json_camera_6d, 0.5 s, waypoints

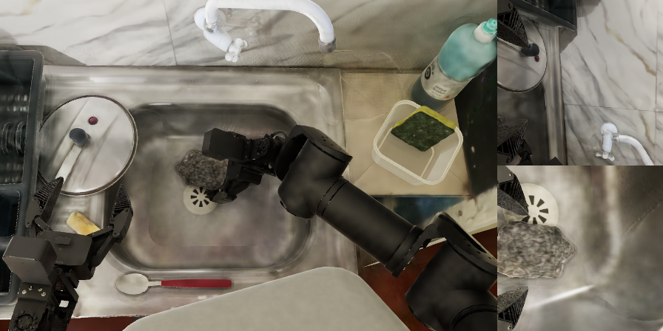R -88 11 1018, -60 11 80, 14 -96 24, 92. L -252 20 744, 9 -80 59, 99 12 1, 92. Camera 992, 4 -31 -95
{"right": {"position": [-0.088, 0.011, 1.018], "rotation": [-0.791, -0.254, -0.557, 0.140, -0.961, 0.239], "gripper": 0.092}, "left": {"position": [-0.252, 0.020, 0.744], "rotation": [0.078, -0.584, -0.808, 0.993, 0.122, 0.008], "gripper": 0.092}}

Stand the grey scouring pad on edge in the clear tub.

{"right": {"position": [-0.090, 0.014, 1.028], "rotation": [-0.792, -0.255, -0.555, 0.141, -0.961, 0.240], "gripper": 0.092}, "left": {"position": [-0.252, 0.020, 0.744], "rotation": [0.078, -0.584, -0.808, 0.993, 0.122, 0.008], "gripper": 0.092}}
